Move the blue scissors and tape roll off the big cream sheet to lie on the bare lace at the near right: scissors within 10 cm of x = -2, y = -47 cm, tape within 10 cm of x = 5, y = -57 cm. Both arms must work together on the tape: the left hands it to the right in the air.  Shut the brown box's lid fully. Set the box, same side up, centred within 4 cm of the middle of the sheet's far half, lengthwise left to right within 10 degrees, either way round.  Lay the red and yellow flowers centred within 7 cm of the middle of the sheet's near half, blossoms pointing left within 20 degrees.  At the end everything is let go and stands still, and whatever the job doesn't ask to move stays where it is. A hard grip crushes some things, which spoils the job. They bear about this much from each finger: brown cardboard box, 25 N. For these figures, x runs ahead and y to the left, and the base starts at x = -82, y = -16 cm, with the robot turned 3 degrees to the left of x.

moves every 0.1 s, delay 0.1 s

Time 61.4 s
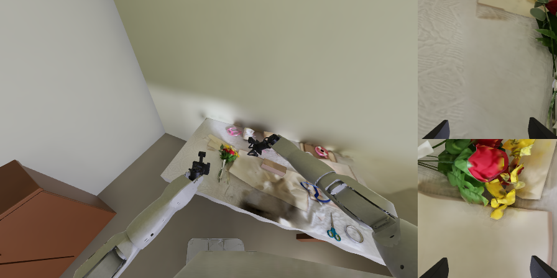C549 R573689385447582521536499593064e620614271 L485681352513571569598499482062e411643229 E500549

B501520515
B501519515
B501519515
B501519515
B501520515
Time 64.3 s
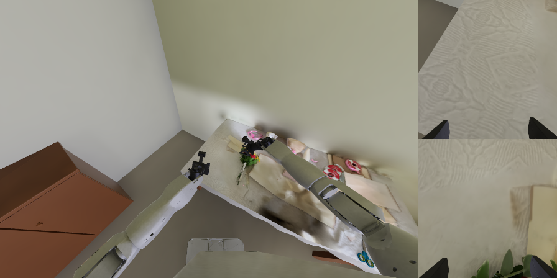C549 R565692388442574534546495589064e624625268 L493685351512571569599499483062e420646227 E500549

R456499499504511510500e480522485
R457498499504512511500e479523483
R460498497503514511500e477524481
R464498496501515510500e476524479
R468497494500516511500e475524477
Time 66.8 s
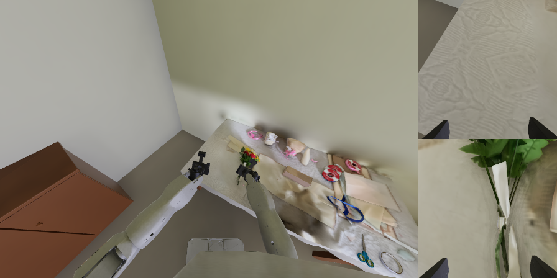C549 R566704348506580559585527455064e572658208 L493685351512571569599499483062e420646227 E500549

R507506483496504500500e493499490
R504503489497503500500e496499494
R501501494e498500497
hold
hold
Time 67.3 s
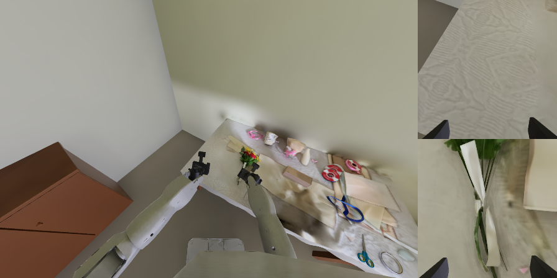C549 R568706342508584554582525449064e569657204 L493685351512571569599499483062e420646227 E500549

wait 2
R500502501
R499504502
R499509506500499500500
R498513509500498500500
R498517514501498500500
R497518518501498500500
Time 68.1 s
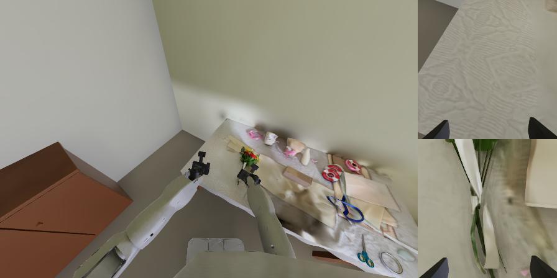C549 R568711343507584553582526449064e569657206 L493685351512571569599499483062e420646227 E500549

R498520516
R500519515501498499500
R500517512
R501517509
R502514507
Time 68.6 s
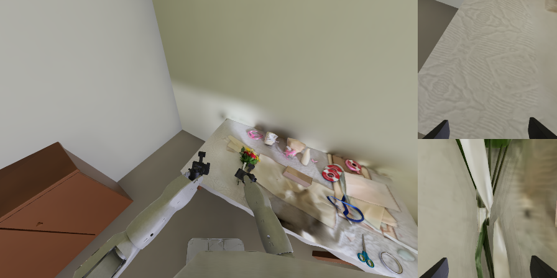C549 R567721349506584554583526451064e571658212 L493685351512571569599499483062e420646227 E500549

R500513506
R500510505
R501508504
R501505503
R501502503
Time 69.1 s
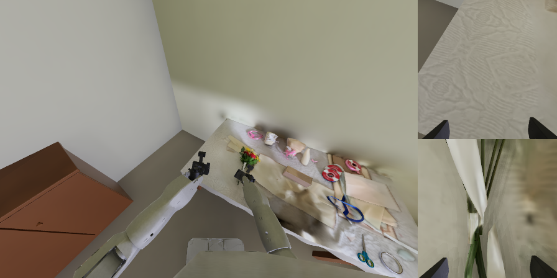C549 R567727350506584554583526451064e572658215 L493685351512571569599499483062e420646227 E500549

R501500503500499500460
R501499503500499500460e506500503
R501499503501499500460
R502499503501500499467
R502499503500500499467
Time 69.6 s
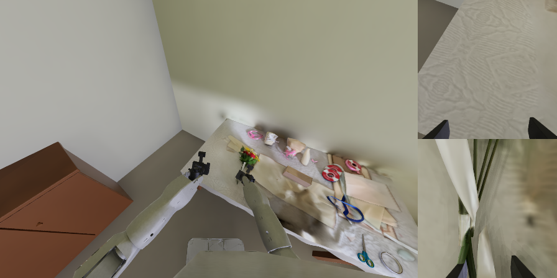C549 R567727350506584554584526451034e573657216 L493685351512571569599499483062e420646227 E500549

R499499502500500500467
R500495502
R500492500
R500484500
R500478500
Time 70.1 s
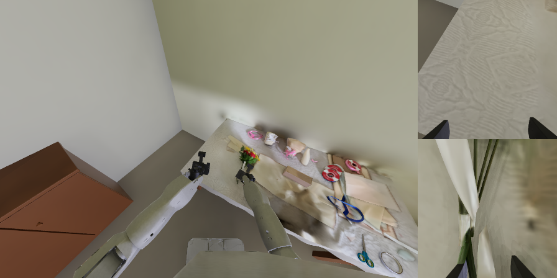C549 R567725351506584554584525452034e573657216 L493685351512571569599499483062e420646227 E500549

R498474500
R500475498
R500482498
R498488499
R499496498
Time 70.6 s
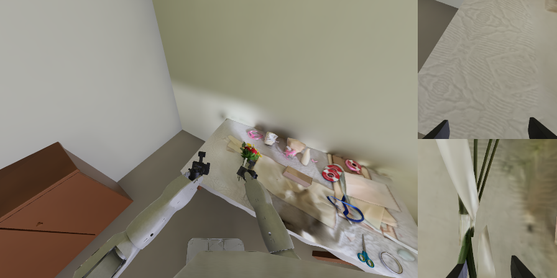C549 R567714352506583555584525452034e573658215 L493685351512571569599499483062e420646227 E500549

R500499498
R500501498
hold
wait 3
R503499499500499500490
R505499498500497500490
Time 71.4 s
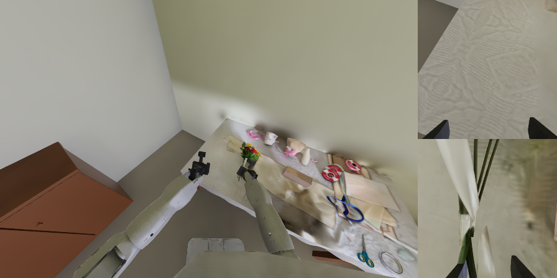C549 R567714352506584554584525452034e573658214 L493685351512571569599499483062e420646227 E500549

R513500495500494500490
R520500493500491500490
R532500489500488499490
R538500487500486498490
R542500486500485498490e571488490
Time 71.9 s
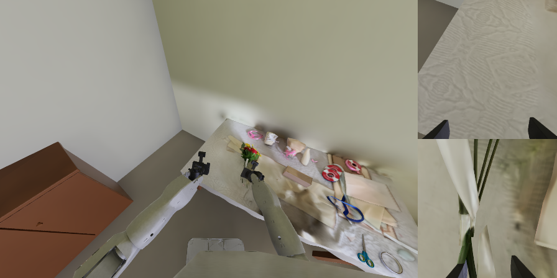C549 R573713348496584554590527465034e584657211 L493685351512571569599499483062e420646227 E500549

R542501486500485498490e577482492
R542500485500483499490e582476494
R545499483500480499490e586469495
R551499482500479498490e590462497
R557500479500477498490e593454499
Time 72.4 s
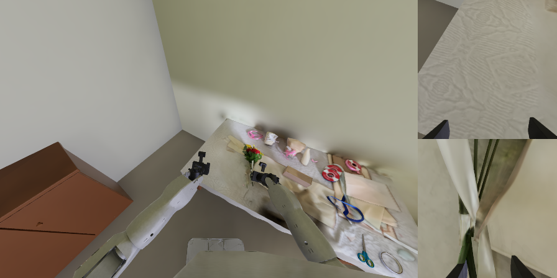C549 R587713344485583553595527484034e610651209 L493685351512571569599499483062e420646227 E500549

R560499478500476498490e594447502
R563499476499475498490e593441505
R567500475499474498490e591436508
R571499474499472498490e586432510
R574498473499471498490e581430513
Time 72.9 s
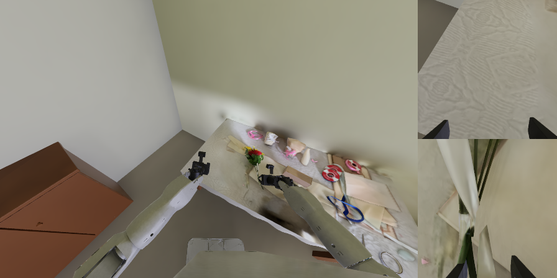C549 R599714338473583549596528506034e634638209 L493685351512571569599499483062e420646227 E500549

R577497473499471497490e573431514
R579494475500471497490e565433516
R580493475500471497490e556438516
R579493476499472497490e547444516
R575494477499474497490e536453516
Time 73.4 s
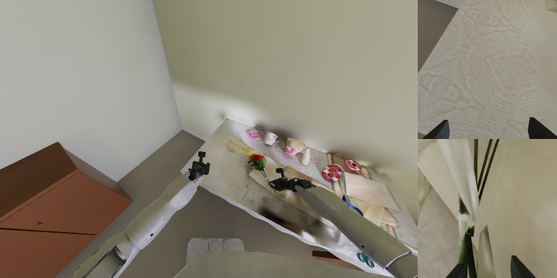C549 R616715329459583538589528536034e653621213 L493685351512571569599499483062e420646227 E500549

R569493482500477497490e526463515
R559493490501483497490
R546494493501486498490
R535495492500485500490
R536498488500485500490
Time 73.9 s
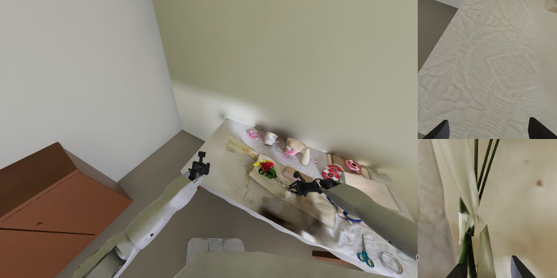C549 R643713320450584522571526565034e663607219 L493685351512571569599499483062e420646227 E500549

R540497490500485499490
R540496491500485499490
R541494493501486499490
R536499494501487500490
R532504494501489500490
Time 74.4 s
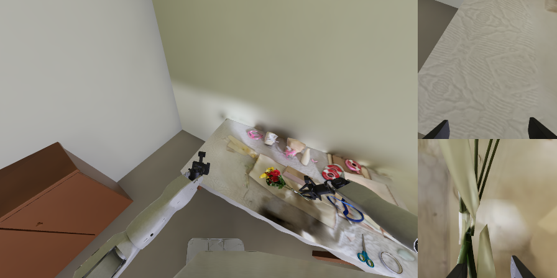C549 R660714313446584506550526582034e662607224 L493685351512571569599499483062e420646227 E500549

R522512497501492500490
R511519497500494501490
R503523499500497501490
R499523502
R499517502
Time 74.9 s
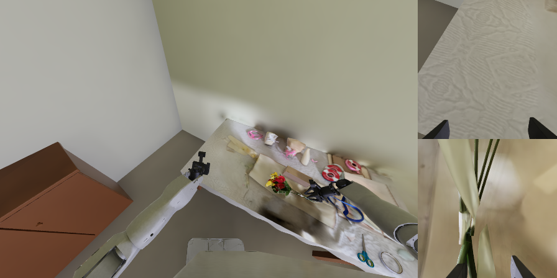C549 R670721310446584501541525588034e657613232 L493685351512571569599499483062e420646227 E500549

R499512503
R500506502
R501502502
R501500500499499500530
R502499500499499500530
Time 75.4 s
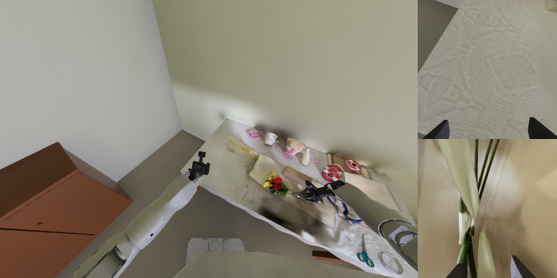C549 R668727311445584501540525588035e653617235 L493685351512571569599499483062e420646227 E500549

R502498501500500500527
R502498500500500500507
R503499498
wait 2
R501497499
R502495500
R502490500
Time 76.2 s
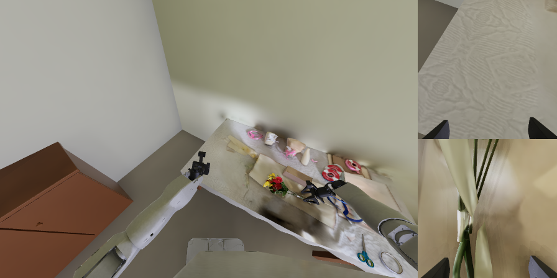C549 R668726312445584500540526588062e653616236 L493685351512571569599499483062e420646227 E500549

R505484500
R508477499
R511472497
R513468498
R514467498
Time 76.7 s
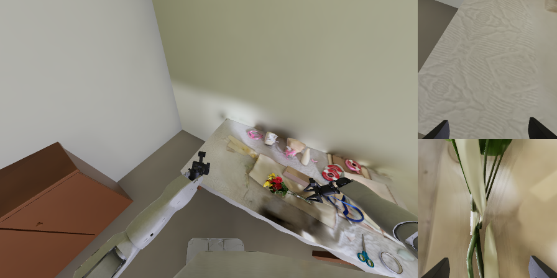C549 R670717312445583500539526588062e658611232 L493685351512571569599499483062e420646227 E500549

R515468498
R515468498
R515470498
R515472498
R512476499
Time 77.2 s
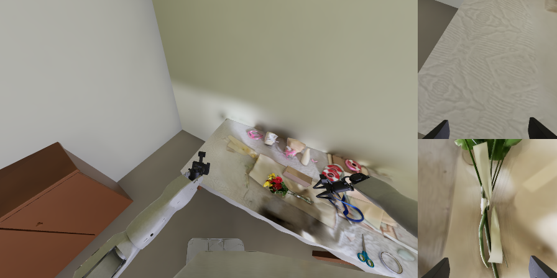C549 R676702311445584500539526588062e665601227 L493685351512571569599499483062e420646227 E500549

R509481499
R506488499
R504492499
R501496499
R500498499
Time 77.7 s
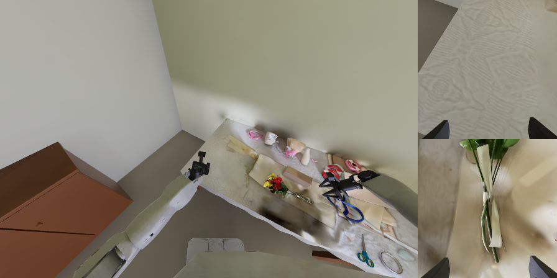C549 R679695311446584500539526588062e668596226 L493685351512571569599499483062e420646227 E500549

hold
hold
hold
hold
hold
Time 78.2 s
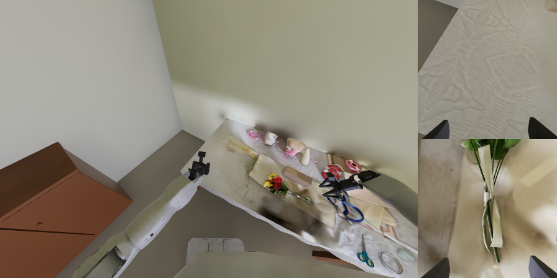C549 R679695311445584500539526588062e668596226 L493685351512571569599499483062e420646227 E500549

hold
hold
hold
hold
hold
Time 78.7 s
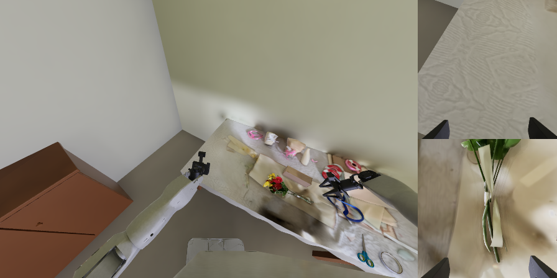C549 R679695311445584500539526588062e668596226 L493685351512571569599499483062e420646227 E500549

hold
hold
hold
hold
hold
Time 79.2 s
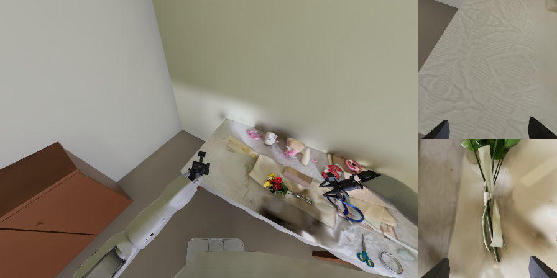C549 R679695311445584500539526588062e668596226 L493685351512571569599499483062e420646227 E500549

done
